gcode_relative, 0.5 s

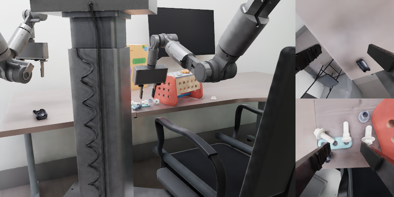R 466 -50 61, 30 18 -94, 52 -86 0, 60. L 411 549 170, -2 2 -100, 4 -100 -2, 96. Camera -810 -273 369, 96 16 -24, 17 -99 -1

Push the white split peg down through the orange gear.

T1 G91 G1 X10.6 Y3.9 Z-30.3 A0.1 B0.5 C2.1 S43.0
